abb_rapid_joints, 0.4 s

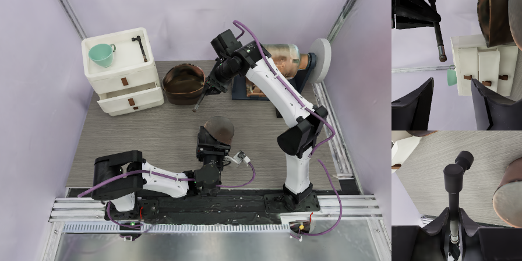R joints 35 113 127 -72 -5 64, 354 -4 263, 38 37 -85, -37 -78 -51, 11. L joints -84 96 39 61 -78 101, 202 17 219, 99 -11 1, 3 11 -99, 45. Camera -175 30 909, 49 2 -87, -4 -100 -4
T_ROB_R: MoveAbsJ [34.6,113.2,127.4,-72.3,-4.9,64.4], vmax, fine, tool0;
T_ROB_R: g_MoveTo 11.0;
T_ROB_L: MoveAbsJ [-84.2,96.0,39.3,61.0,-78.2,100.9], vmax, fine, tool0;
T_ROB_L: g_MoveTo 45.3;

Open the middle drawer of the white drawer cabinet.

T_ROB_R: MoveAbsJ [33.4,117.4,135.2,-73.0,1.0,44.6], vmax, fine, tool0;
T_ROB_R: g_MoveTo 0.0;
T_ROB_L: MoveAbsJ [-75.8,91.3,39.4,52.4,-71.8,84.3], vmax, fine, tool0;
T_ROB_L: g_MoveTo 46.0;
